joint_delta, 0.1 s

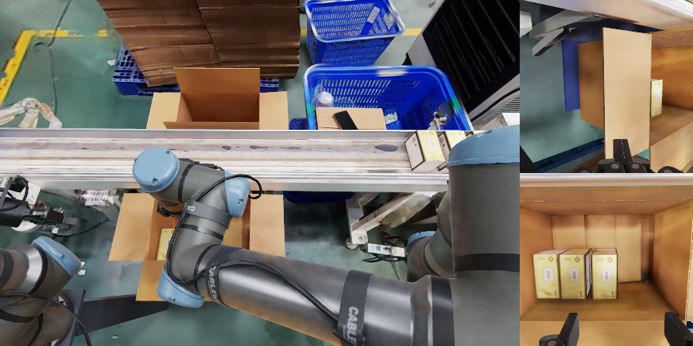R joints -14 -112 -98 -60 92 75, 270 78 111, 0 0 -100, 1 -100 0, 75. L joints -33 -89 -145 -73 70 64, 271 478 29, 0 -67 -74, 0 -74 67, 0. Camera 99 -99 802, 40 0 -92, 1 -100 0

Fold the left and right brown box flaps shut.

R494536438549500494460 L499485495517498501499
